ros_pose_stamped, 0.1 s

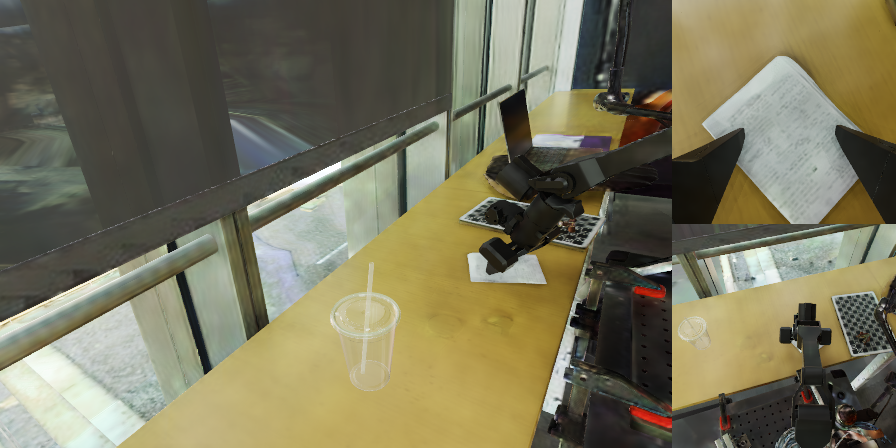R 526 -188 19, 44 -20 -88, -33 -94 4, 85. Camera 353 596 473, 56 -72 -41, -81 -58 -9
pose: {position: {x: 0.5261, y: -0.1878, z: 0.0191}, orientation: {x: 0.956, y: -0.159, z: 0.240, w: 0.063}}
gripper: {position: 0.0854}

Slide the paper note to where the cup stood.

pose: {position: {x: 0.5497, y: -0.1284, z: 0.0161}, orientation: {x: 0.957, y: -0.104, z: 0.265, w: 0.052}}
gripper: {position: 0.0859}
